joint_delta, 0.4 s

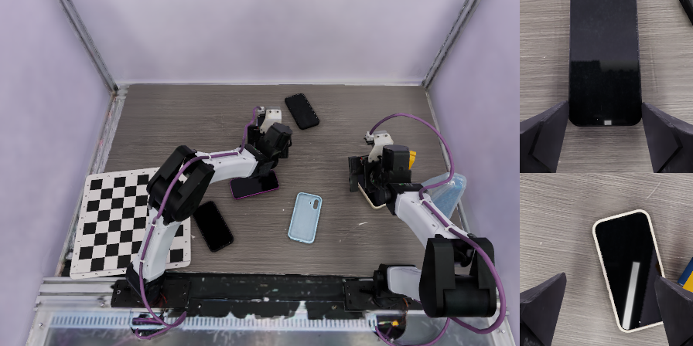R joints 1 70 32 -5 -5 -7, 318 -290 76, 73 9 -67, 15 -99 3, 89. L joints -43 126 84 2 -36 -24, 457 -4 44, 85 0 -53, -2 -100 -2, 71. Camera -175 -8 956, 50 3 -87, 1 -100 -2

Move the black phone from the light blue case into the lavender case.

R412595614410341342501 L500500500500500500484
